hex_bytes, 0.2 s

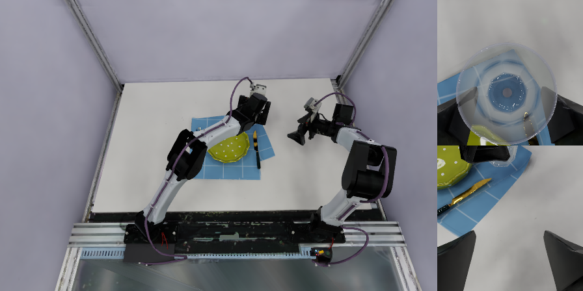R 294 845 567, -75 39 54, 59 2 81, 88. L 128 868 661, 25 55 80, 95 1 -31, 79. Camera 955, -3 87 50, 100 3 0

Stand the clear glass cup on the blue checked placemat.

8008008008008008000007C97FD82B7F78077FF918
